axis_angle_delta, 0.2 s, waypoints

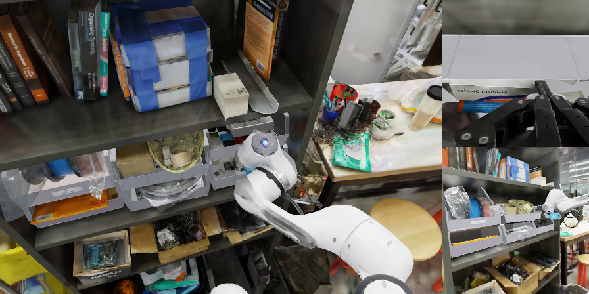R 535 -210 439, 47 2 -88, -1 100 2, 0. Camera -108 35 1329, 63 -18 -75, -28 -96 0

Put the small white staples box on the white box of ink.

position: -1.0 -0.6 1.3; rotation: -0.46 -0.26 -0.85 4.7
